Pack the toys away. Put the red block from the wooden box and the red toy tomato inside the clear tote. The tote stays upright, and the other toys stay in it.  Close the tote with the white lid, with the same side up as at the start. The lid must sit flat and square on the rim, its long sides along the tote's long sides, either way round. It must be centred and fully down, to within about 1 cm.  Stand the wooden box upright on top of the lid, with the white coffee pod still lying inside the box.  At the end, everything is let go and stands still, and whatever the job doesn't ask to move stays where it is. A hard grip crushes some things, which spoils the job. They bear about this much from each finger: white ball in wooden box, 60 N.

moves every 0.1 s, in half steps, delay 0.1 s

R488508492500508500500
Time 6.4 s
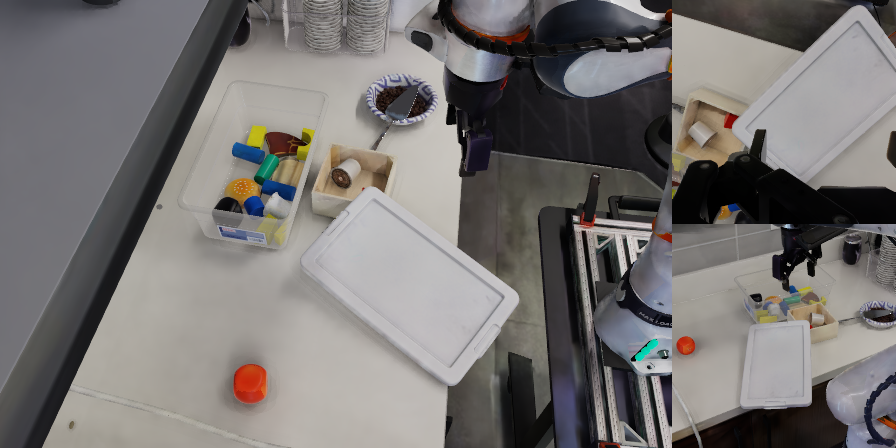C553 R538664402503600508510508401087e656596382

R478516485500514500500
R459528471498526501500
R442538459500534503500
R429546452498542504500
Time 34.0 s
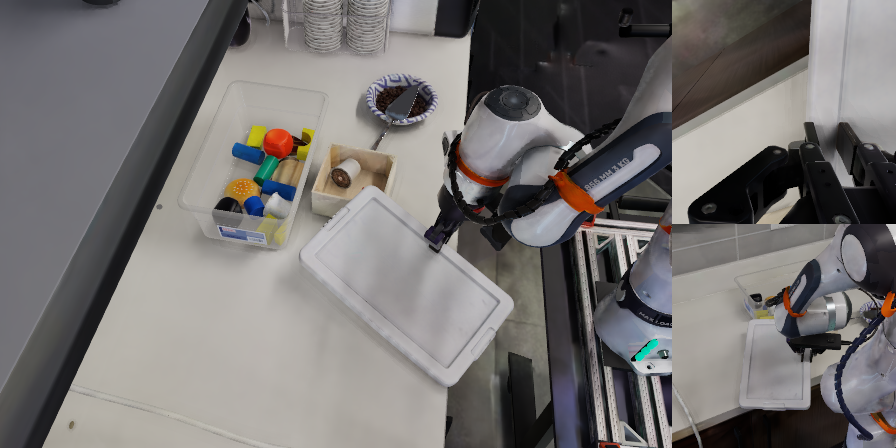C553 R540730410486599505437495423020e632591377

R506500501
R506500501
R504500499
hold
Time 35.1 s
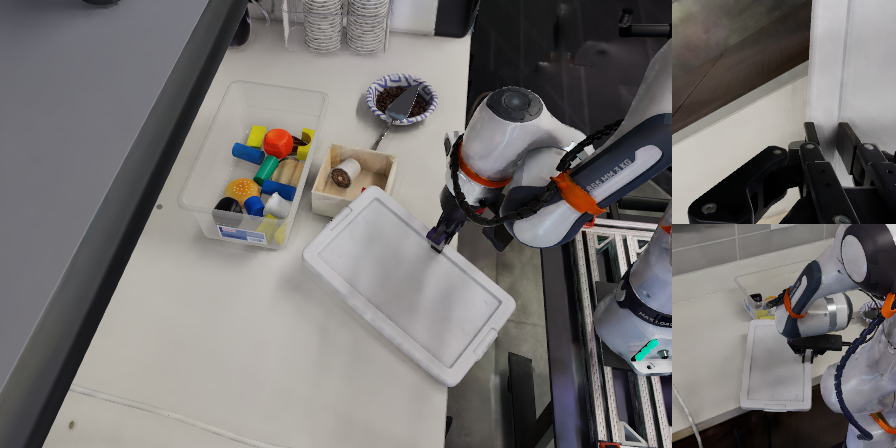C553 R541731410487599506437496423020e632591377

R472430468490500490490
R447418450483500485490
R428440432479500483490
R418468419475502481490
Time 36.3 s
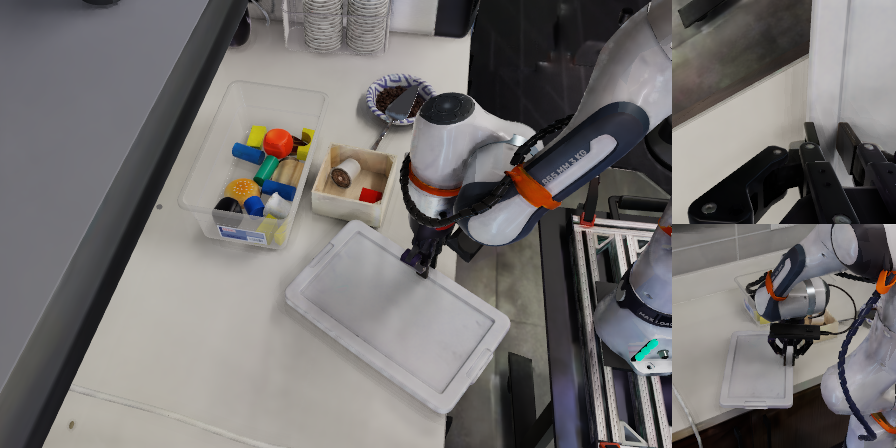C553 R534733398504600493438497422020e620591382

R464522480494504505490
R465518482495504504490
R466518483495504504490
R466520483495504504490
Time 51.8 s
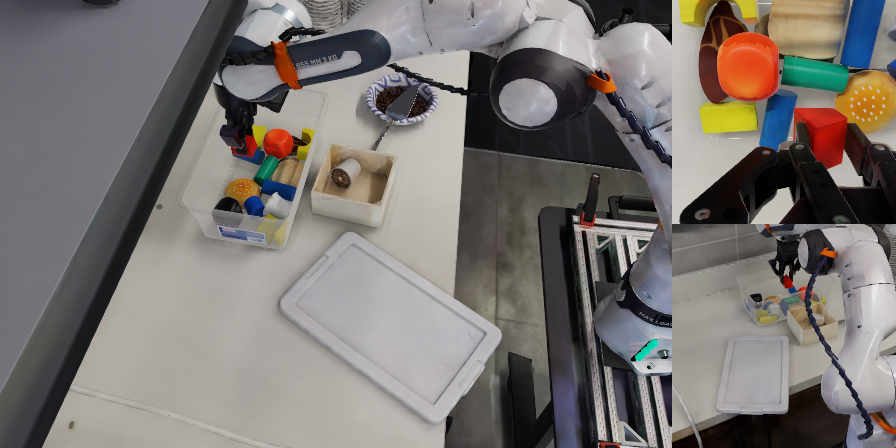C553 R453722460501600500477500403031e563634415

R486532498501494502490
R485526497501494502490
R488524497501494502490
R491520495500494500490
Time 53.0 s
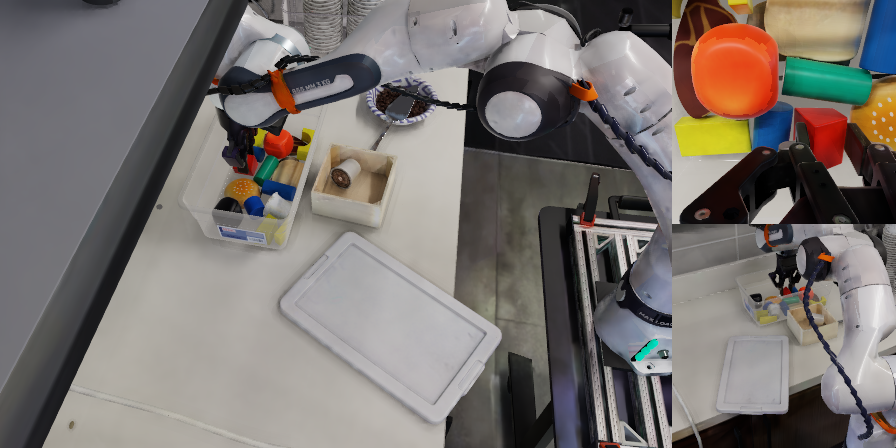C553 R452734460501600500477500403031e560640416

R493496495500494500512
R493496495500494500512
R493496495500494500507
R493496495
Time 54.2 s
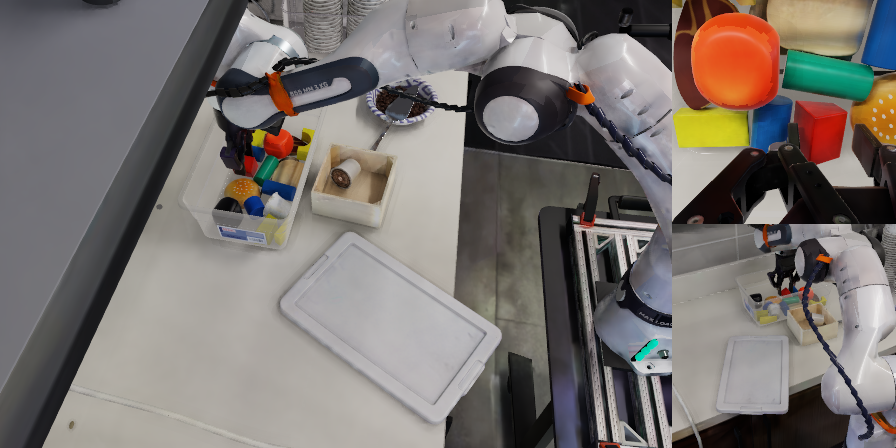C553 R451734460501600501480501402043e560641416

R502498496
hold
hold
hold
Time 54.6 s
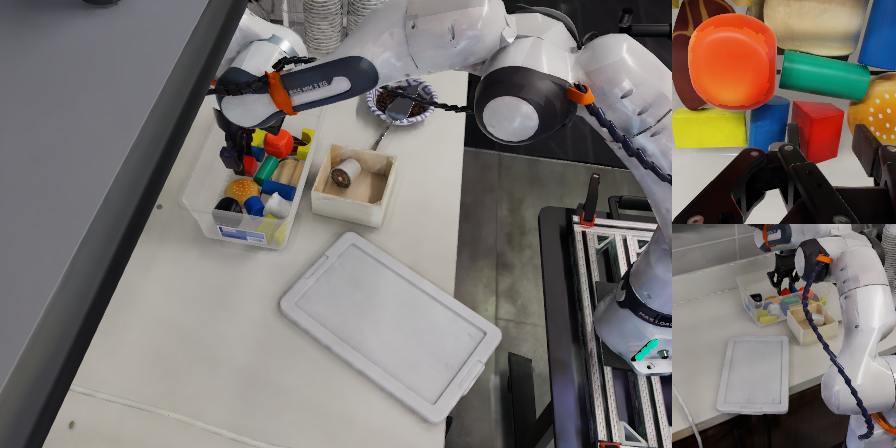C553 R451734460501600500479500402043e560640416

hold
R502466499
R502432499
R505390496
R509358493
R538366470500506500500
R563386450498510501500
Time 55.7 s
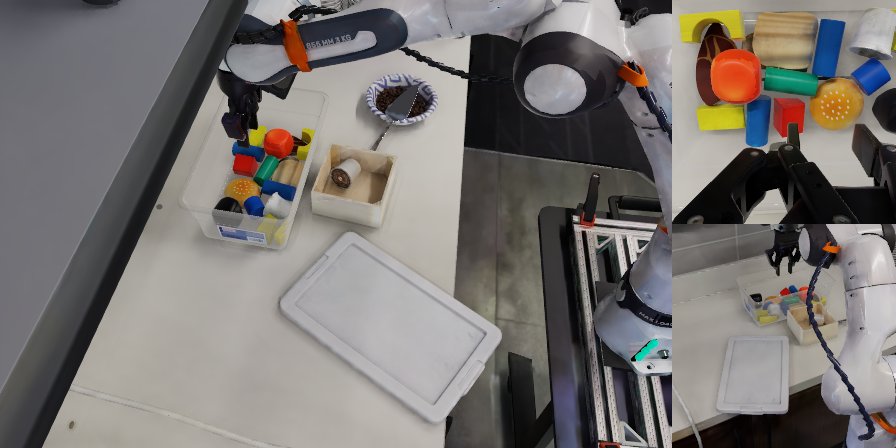C553 R456709454500600498477498403043e568625412

R597500436501516502500
R596498434502516503500
R599496429502516503500
R588496438502514503500
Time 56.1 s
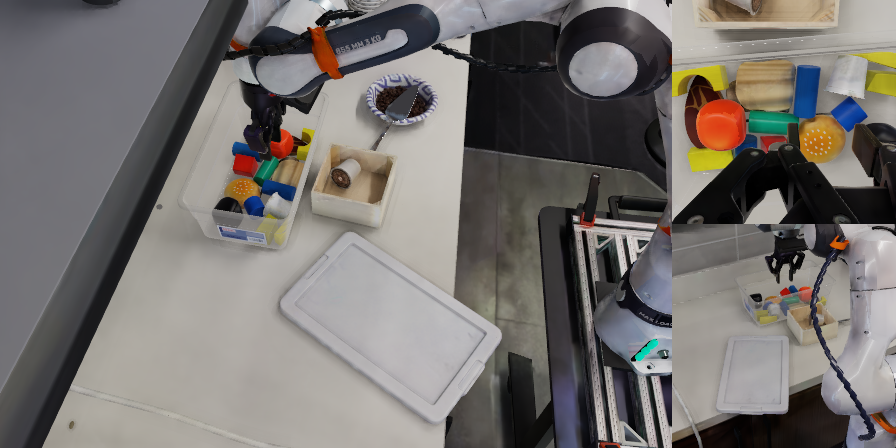C553 R468709445501600497470497405043e577613407

R589496435502514503500
R590500434504516505500
R595504430504516505500
R582502440504514505500
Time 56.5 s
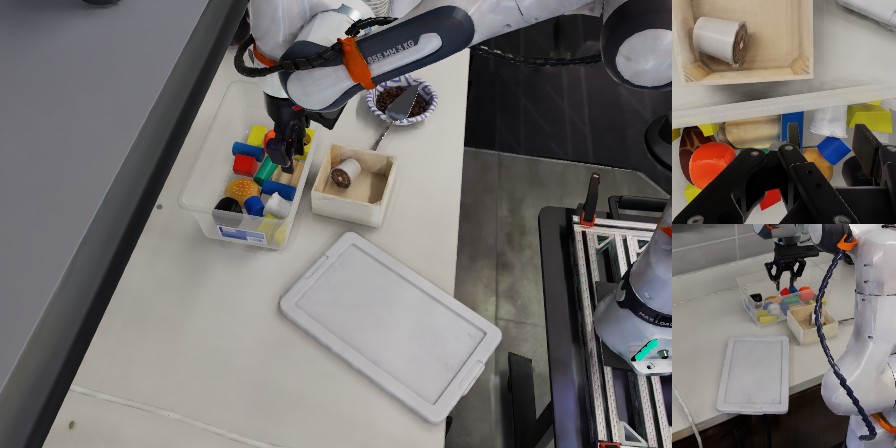C553 R479709437501600497465497406043e586605402

R584504439504514505500
R586506437502516506500
R591510431502516506500
R580510440502514506500
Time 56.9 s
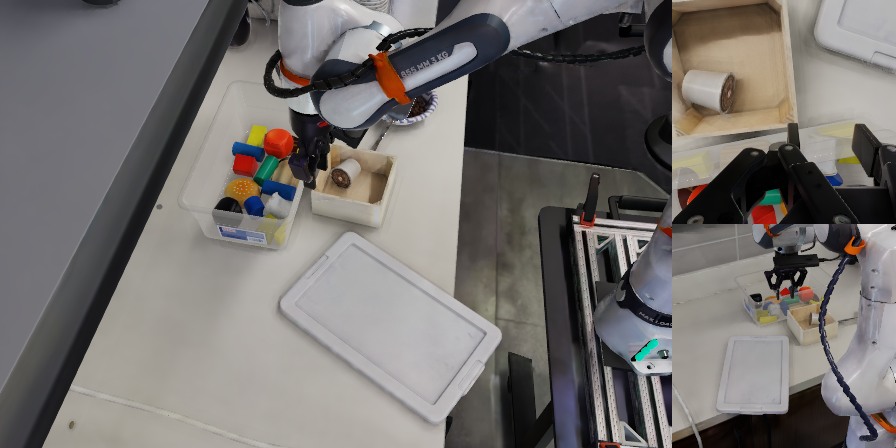C553 R488711430501600496460497409043e594600398

R581512438504514505500
R583514437504516505500
R586520432504516505500
R574516442503514508500
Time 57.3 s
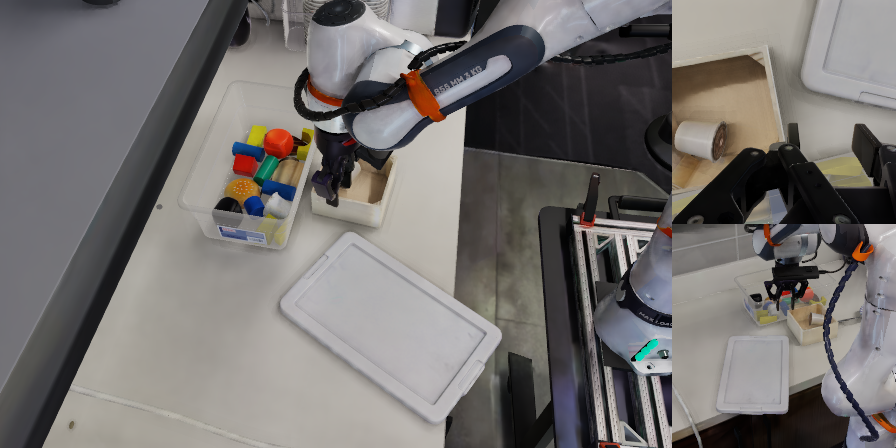C553 R498713422501600495454496411043e601596394

R577518442503514508500
R579520442503514508500
R586526437504516505500
R572520446505512506500
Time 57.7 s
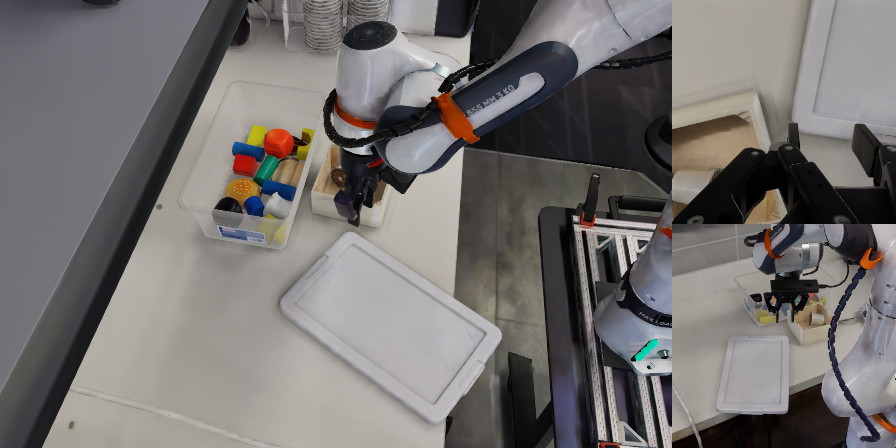C553 R508717415501600494449496414043e608594391

R573522444505514506500
R575524443505514506500
R578528444503514508500
R570524450505512506500
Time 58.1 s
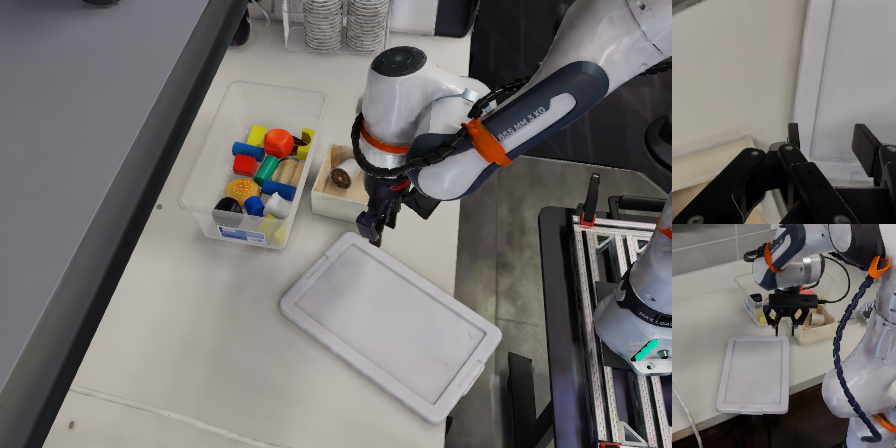C553 R517722407500600494445495417043e614592388

R565520456505512506500
R555514464505510506500
R548510467505510506500
R542508472505508506500
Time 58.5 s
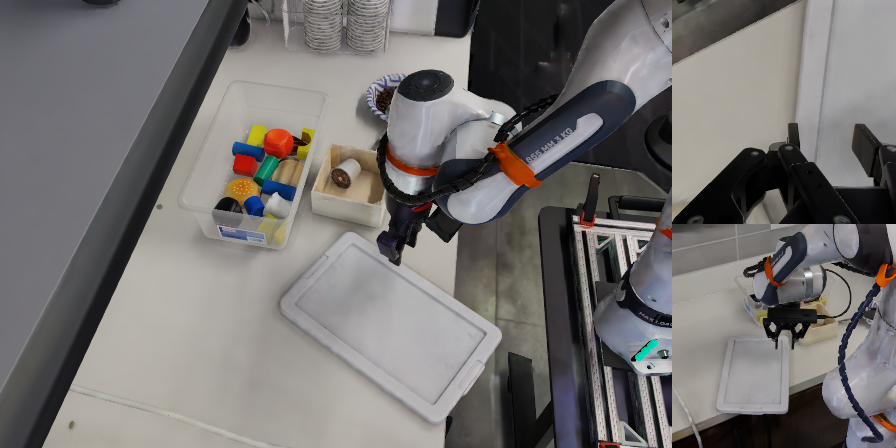C553 R524726401500600494441495419043e619591385

R535506477505508506500
R529504479505506506500
R526504482505506506500
R525504483505506506500
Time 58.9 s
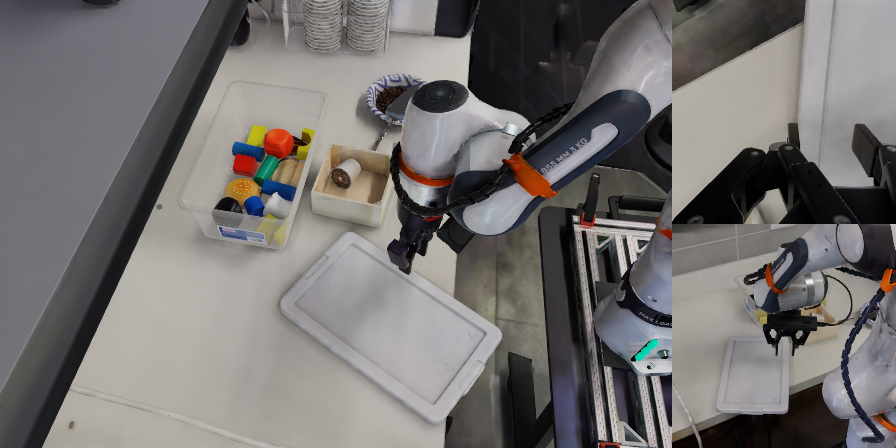C553 R528727398500600494440495420043e621591384

R525504483505506506500
R523502484505506506500
R520500487505504506500
R515498490505504506500
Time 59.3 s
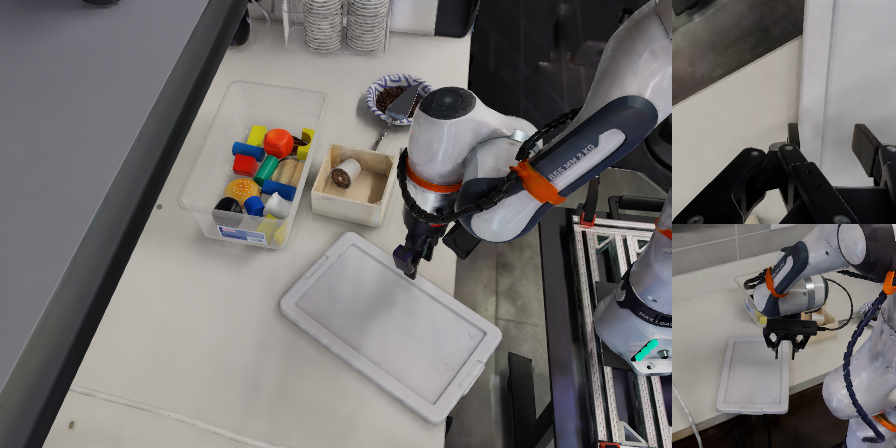C553 R530729397500600494438495421043e623591384

R512496493505504506500
R511496494505504506500
R509496495505502506500
R508496494504502505500
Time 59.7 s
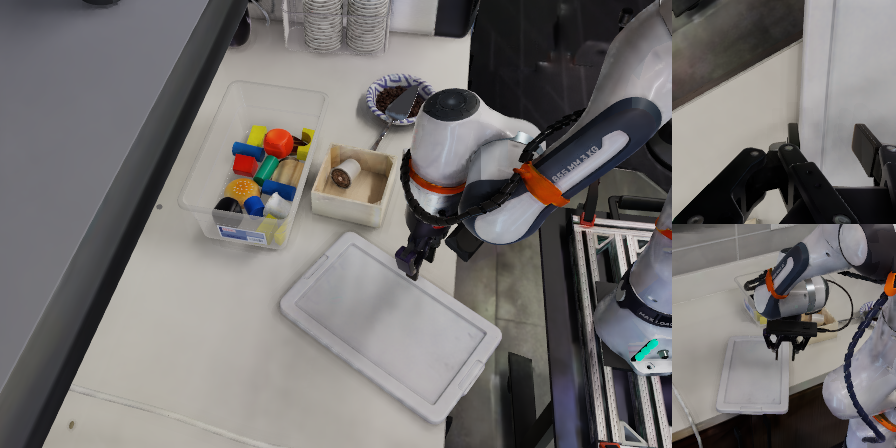C553 R531729396499600494438495422043e623591383

R509496495504502505500
R508496497
R504496499
hold
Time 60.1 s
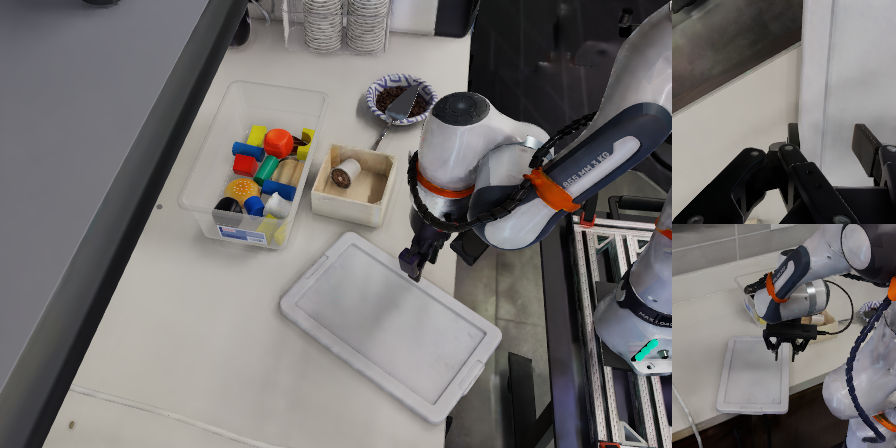C553 R532728396497600496437495422043e626591382

hold
hold
R497502502
R497504502
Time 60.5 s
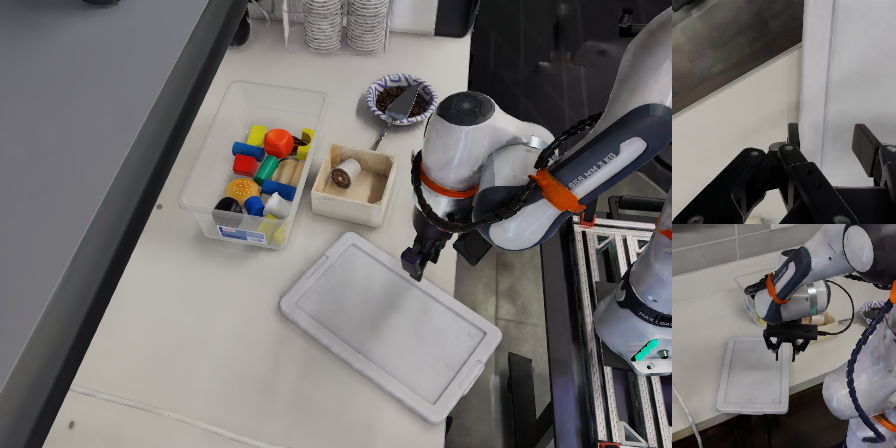C553 R533728396496600496437495422043e627591382

R497504502
R497502502
R497502502
R497502502
R497502502
R497502502
R497502502
R497502502
R497500502
R497500502
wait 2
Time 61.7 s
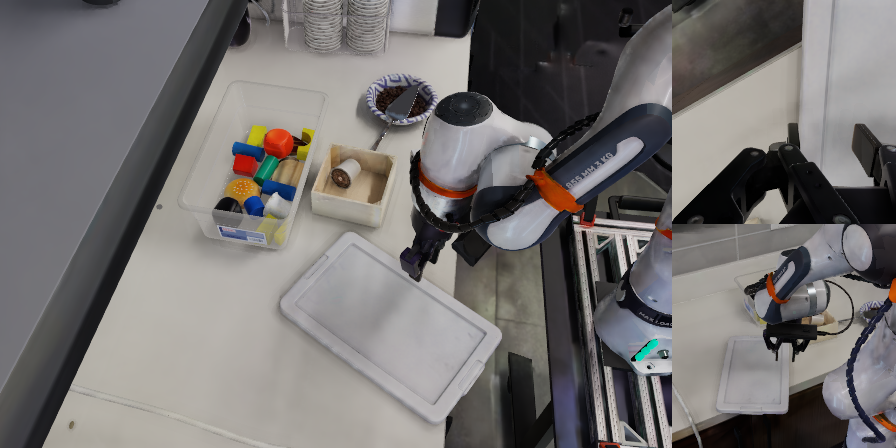C553 R532728396497600496437495422043e626591382

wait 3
R500520500
R500536500
R500542500
R503548500
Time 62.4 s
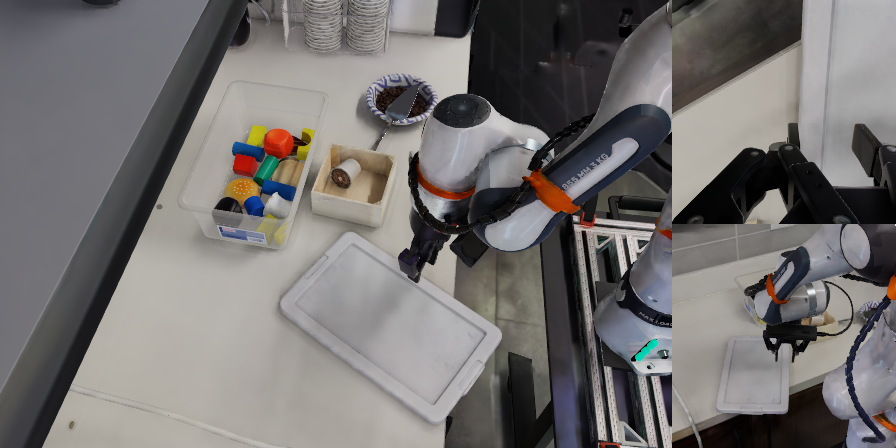C553 R532730396497600496437494423043e624591383

R504544499
R506538501
R506528501
R506522501
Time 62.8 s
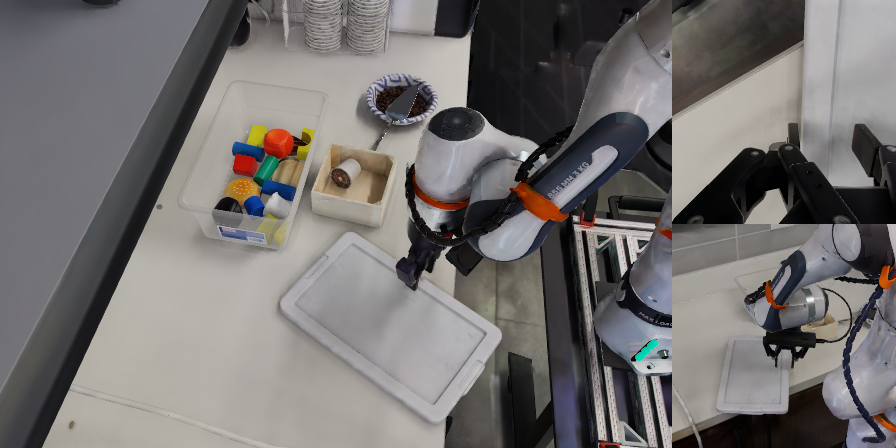C553 R531736396497600495437494423043e618592385

R506520501
R506518501
R506518501
R506520501
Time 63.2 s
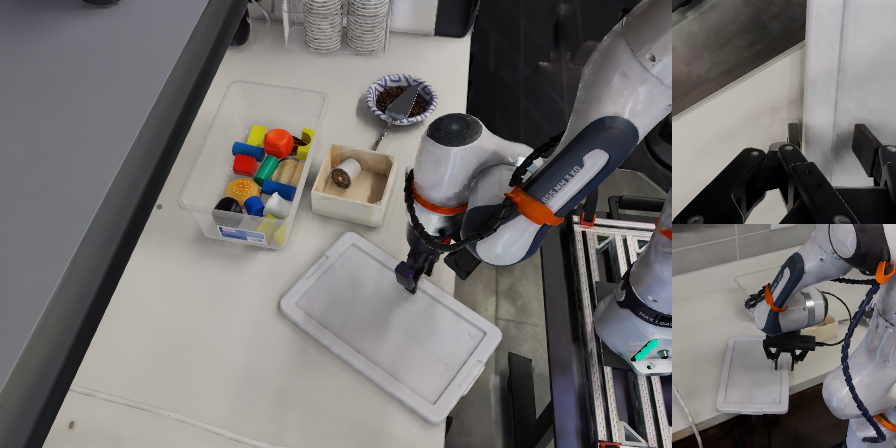C553 R531738396497600495436494423043e615592385

R506518501
R508514501
R508510501
R508508501503498500460
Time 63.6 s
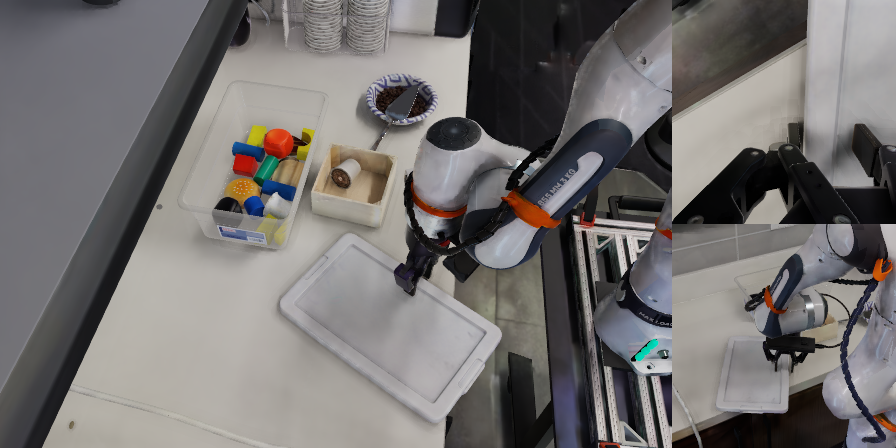C553 R531740396497600495436494423043e613592386

R510508500503498500460
R510510500502498499460
R517512499500498497468
R518514496502496496477
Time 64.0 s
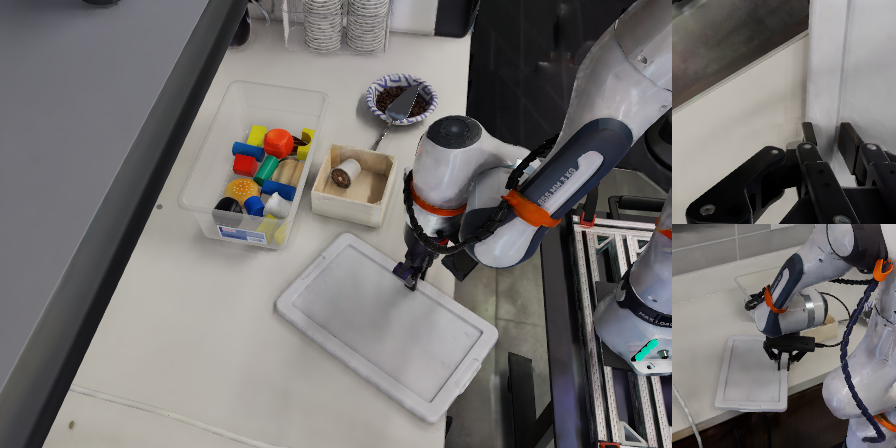C553 R530739396495600495436493423021e614592386

R518514496502496496479
R518514496502496496479
R518514496500496497480
R518514496
R518514496
R518514496
R518514496
R518514496
R518514496
R518514496
R518514496
R518514496
R518514496
R518514496
R518514496
R518484496
R518452496
R518404496
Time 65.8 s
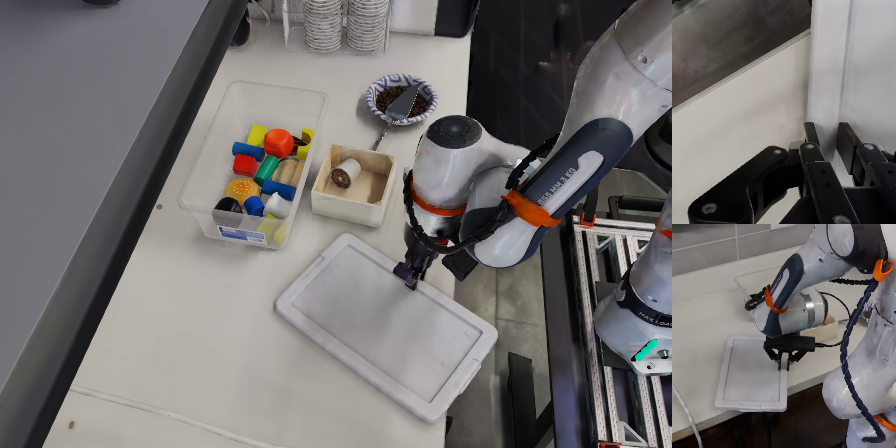C553 R530739396496600495437494423020e615592386

R515358496
R507322499
R506354501
R508352501502502503490
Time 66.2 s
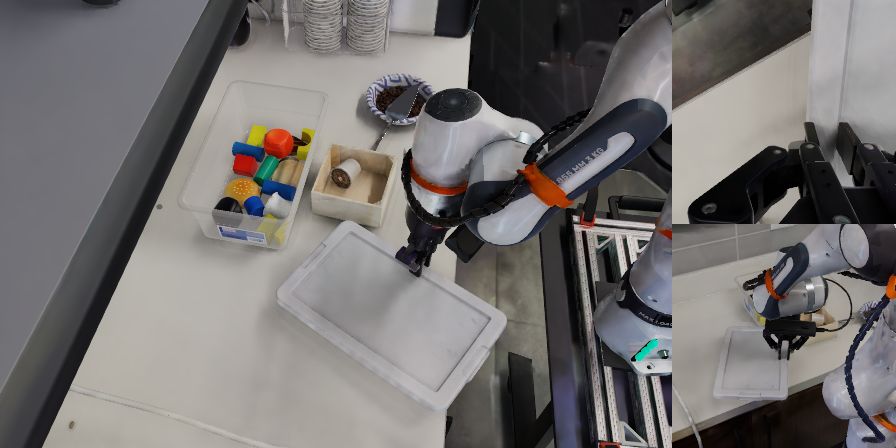C553 R530724396498600495437495422020e626591382

R497374515502512503490
R481382531502522503490
R460410552502534503490
R448438567504542502490
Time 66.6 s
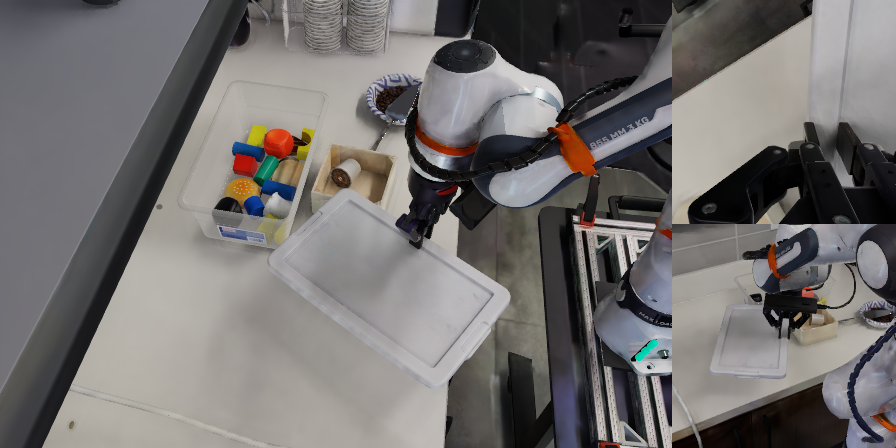C553 R528707398495600496434494425020e637592378

R450464560503540500490
R446480561502542499490
R438486560502544499490
R438488554502540499490
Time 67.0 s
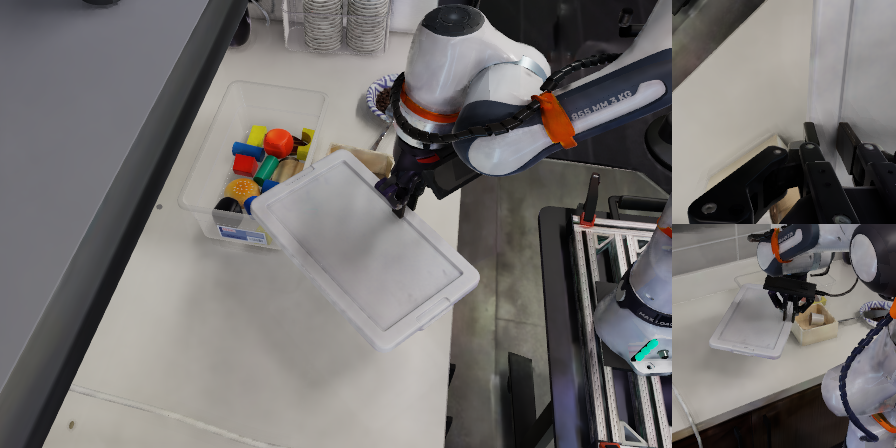C553 R522702408493600498420493440020e634591379

R431488557501540502490
R426488561501542502490
R431486555502538503490
R426488558502540503490
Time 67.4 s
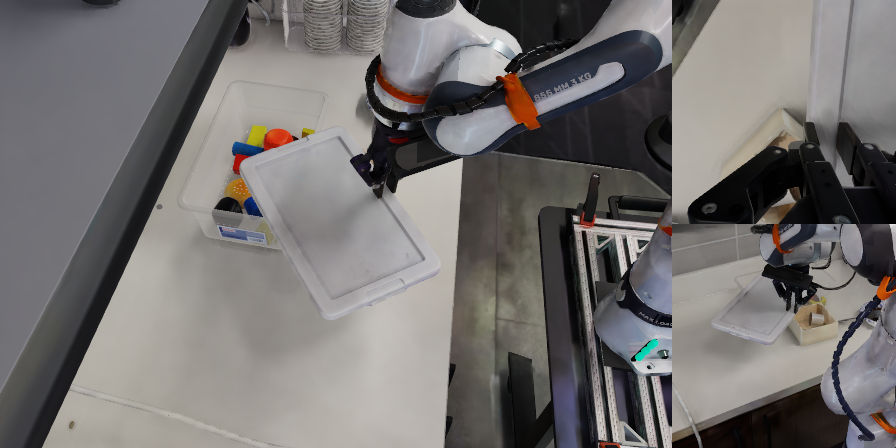C553 R514701417493600499410493456020e625591383

R422488559502544503490
R429490551502540503490
R424494555504540505490
R422498559504542505490
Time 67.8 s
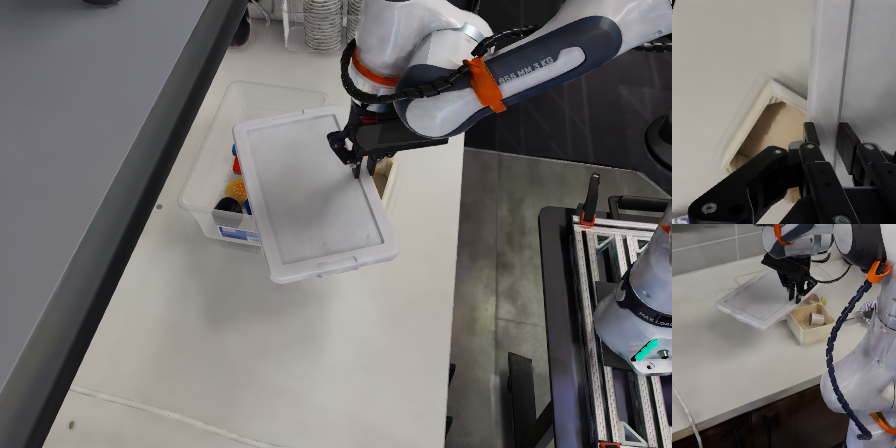C553 R506700426492600502404492475020e617592387

R429498551504538505490
R427502553501540504490
R429504551501540504490
R432506549504538505490
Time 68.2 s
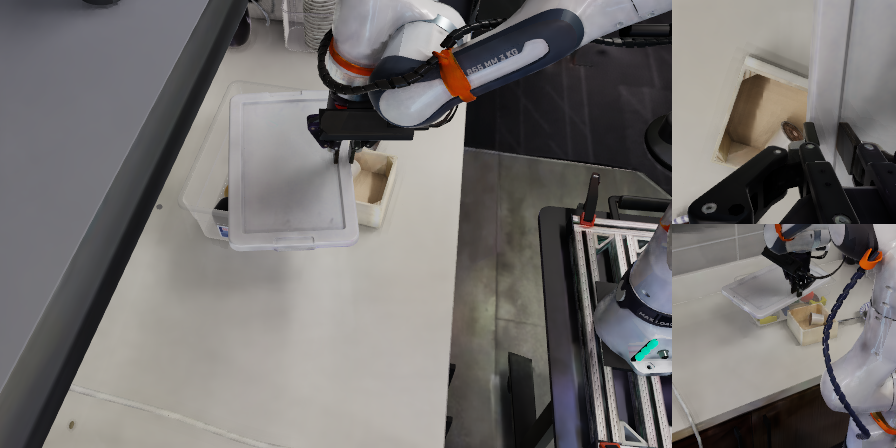C553 R498702435491600504401491493020e609594392

R445502536504528505490
R450502530502524503490
R457500524502522503490
R460496524502520503490
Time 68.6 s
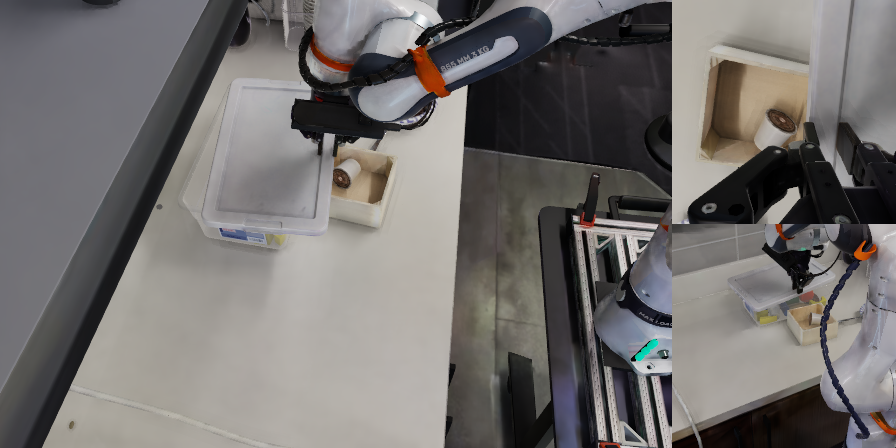C553 R492704441491599506401490507020e602596397

R465496520502518503490
R468494515502514503490
R472494512502514503490
R473494511502512503490
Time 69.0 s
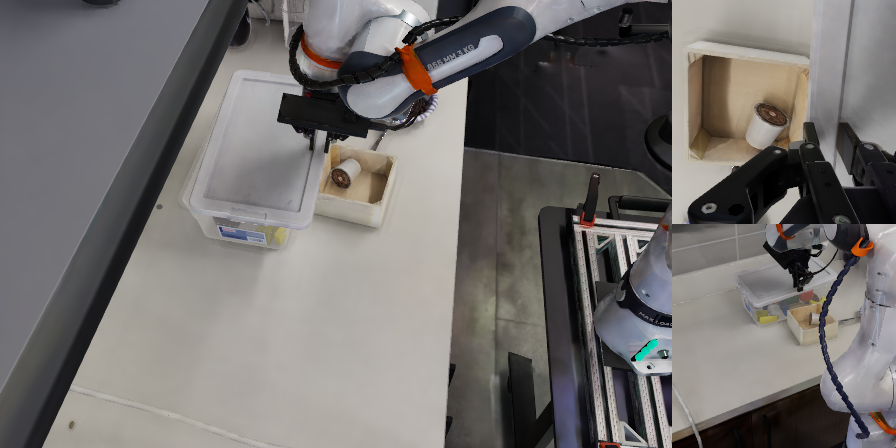C553 R488705444491599507402490514020e599598399

R473492511502512503490
R473492508502510503490
R478490505502508503490
R482490499502506503490
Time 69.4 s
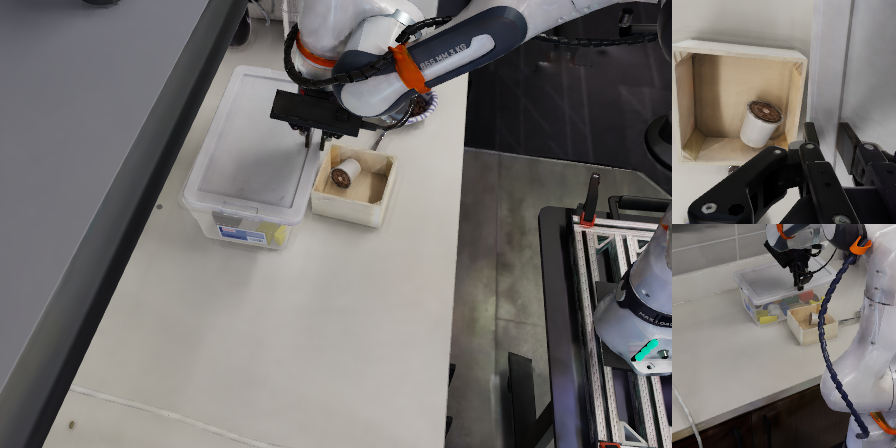C553 R487706446491599507402489519020e597599400

R485488497
R486488496
R486488496
R486488496
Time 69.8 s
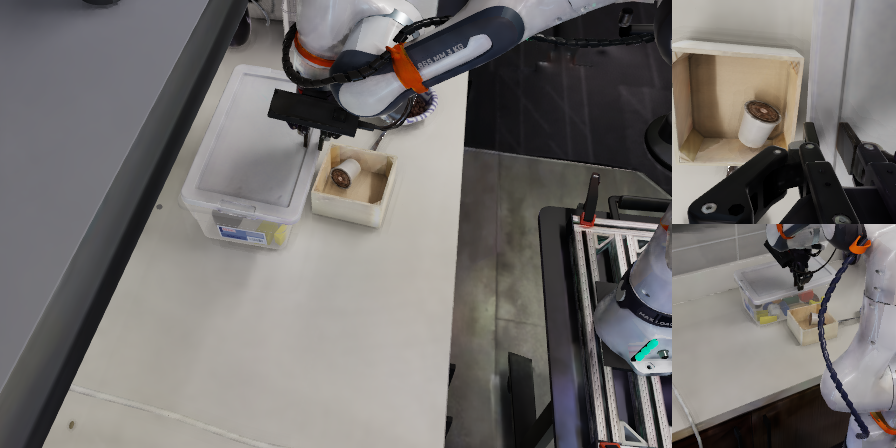C553 R486706447491599507403489520020e596599400

R488488494
R491492495
R495496497
hold
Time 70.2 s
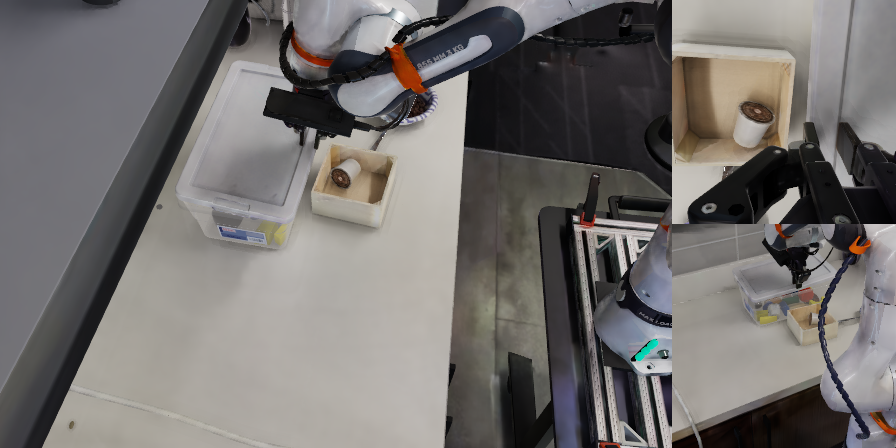C553 R484705446489599508403488521020e596599400

hold
hold
hold
hold
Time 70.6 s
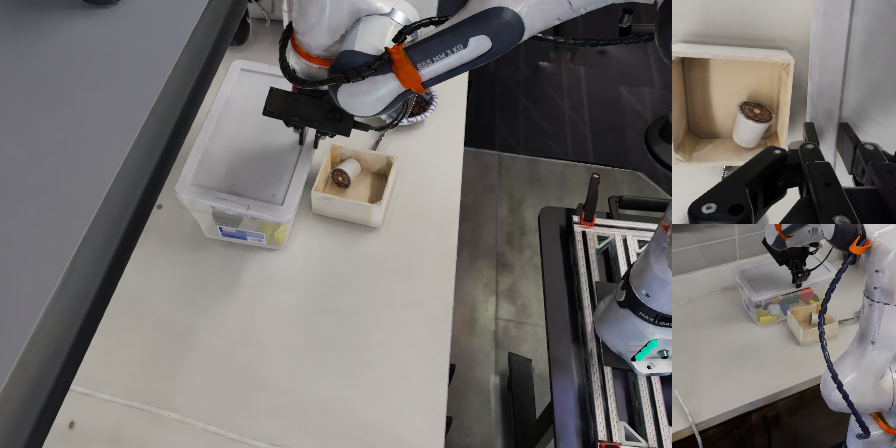C553 R484705446489599509403488521020e596599400

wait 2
R502510499
R502520499498498501490
R500530497
R502536496498496501490
R503528500
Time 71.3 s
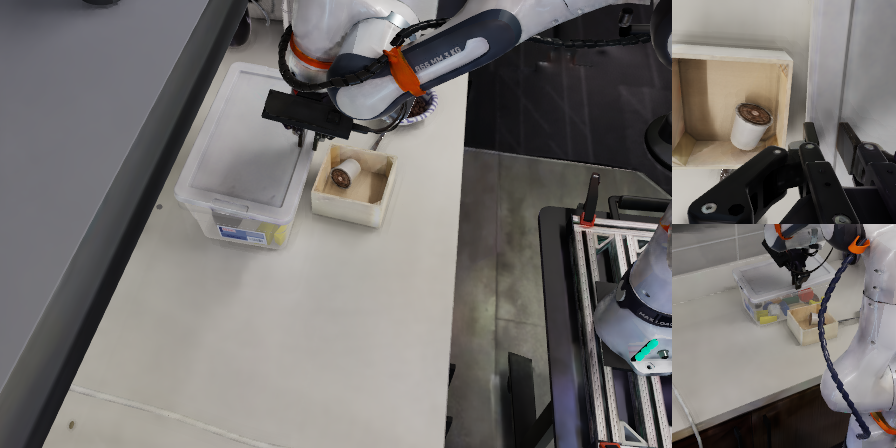C553 R484707446489599508403488521020e595599401

R504518505
R503508510
R503502513
R499502511
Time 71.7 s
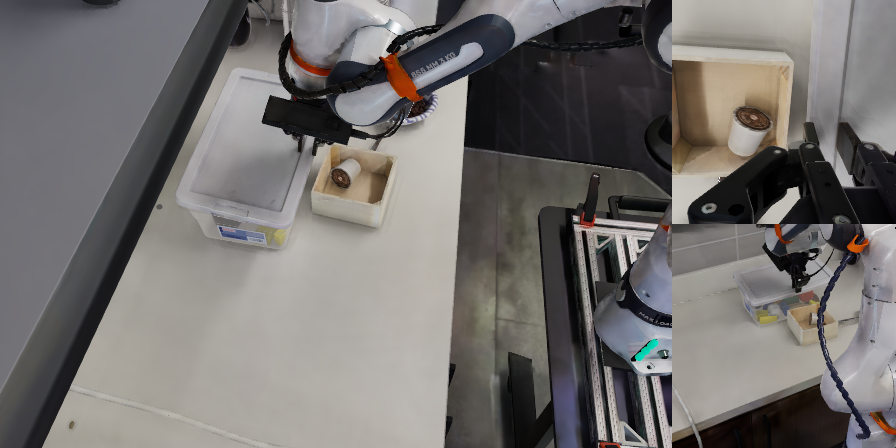C553 R483710447489599508403488521020e594600401

R496504511496496501490
R493506508494496499490
R491508507493496501490
R489510506490496500490
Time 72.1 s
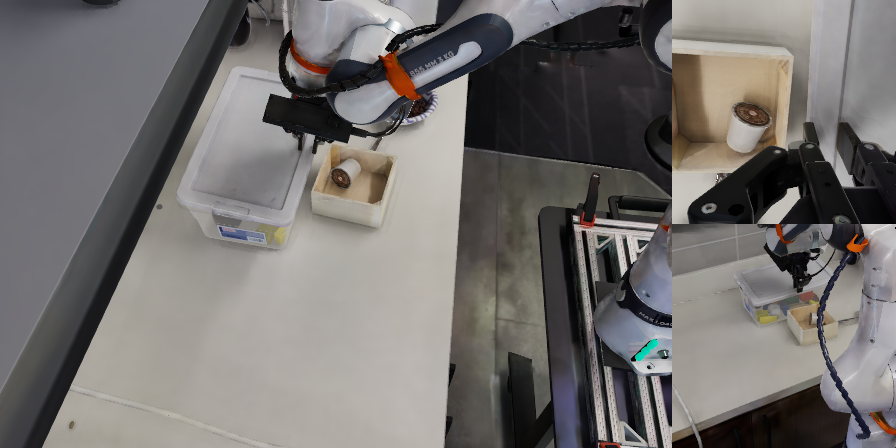C553 R483710448489599508403488521020e594601402

R489510506489496499490
R492510503488498497490
R494510502488498494490
R496510501488498492490
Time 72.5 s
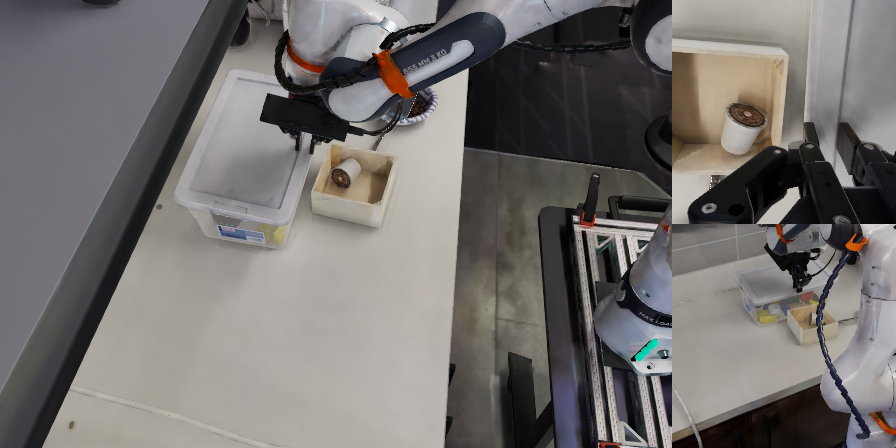C553 R482711449490599506403488520020e592602403

R497510500490498490490
R497506500491498492490
R499502498492498493490
R498500497492498496514
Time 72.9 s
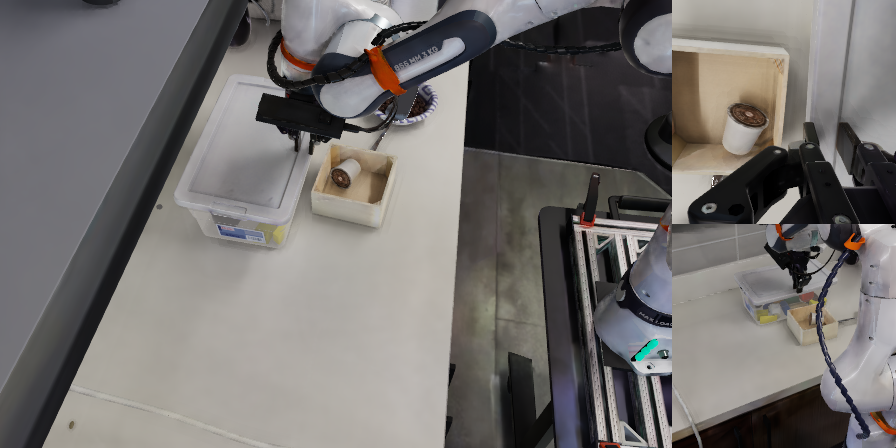C553 R482712449493600505402492520020e590603404

R499500496493498498514
R499500496494498499514
R501500494494498499508
R503500495493498498500
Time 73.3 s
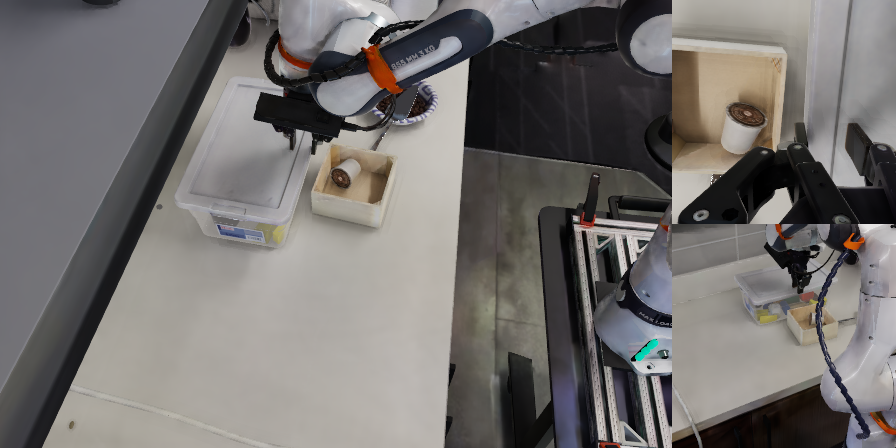C553 R481712450493600505402493520034e589603405

R503500495493498498500
R502500496
hold
hold
